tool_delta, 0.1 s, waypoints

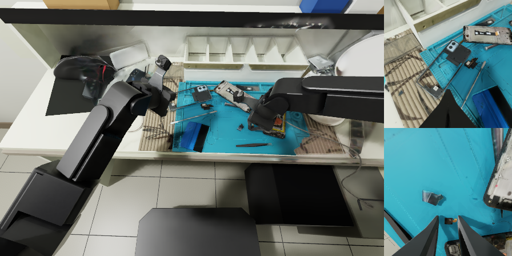R 204 493 293, -13 99 7, 49 0 87, 26. L -62 402 344, 47 64 61, 79 0 -61, 0. Base. Camera 509, 0 87 50, 100 0 0

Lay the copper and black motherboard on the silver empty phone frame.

R499501498501499499507 L499499500500500500500 B499500500
